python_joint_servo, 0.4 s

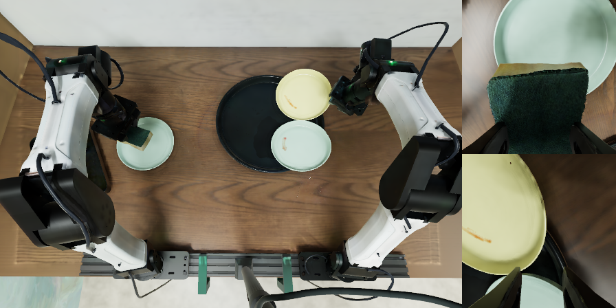R joints -6 116 94 -51 -7 27, 456 -276 115, 28 8 -96, -50 -84 -22, 29. L joints 10 106 93 -79 1 -57, 336 310 167, -2 -1 -100, 92 -39 -1, 42. Camera 63 36 787, 32 0 -95, 1 -100 0
right.servo_j([-0.106, 2.031, 1.642, -0.897, -0.119, 0.477])
right.gripper.move(0.029)
left.servo_j([0.175, 1.847, 1.631, -1.375, 0.014, -0.990])
left.gripper.move(0.042)

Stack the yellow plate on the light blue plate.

right.servo_j([-0.123, 2.055, 1.623, -0.837, -0.137, 0.468])
right.gripper.move(0.030)
left.gripper.move(0.031)
